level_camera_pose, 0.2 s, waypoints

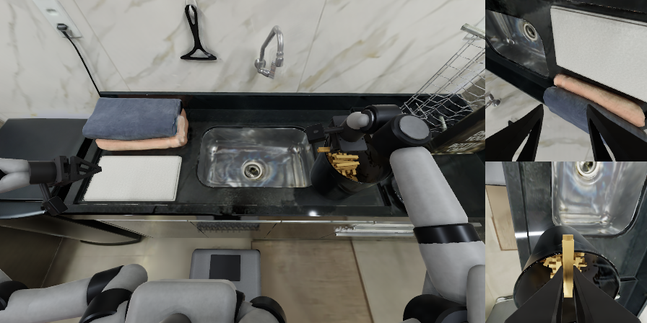R 272 474 309, -1 99 12, -5 -12 99, 10. L -447 514 250, 46 78 42, -86 51 1, 49. Base. Camera 749, 0 87 48, 100 0 0
R568619327499599512495488599010 L388628313546578542414551501049 B500500500

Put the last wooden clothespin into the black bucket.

R579621328499599512495488599000 L388628313546578543414550501050
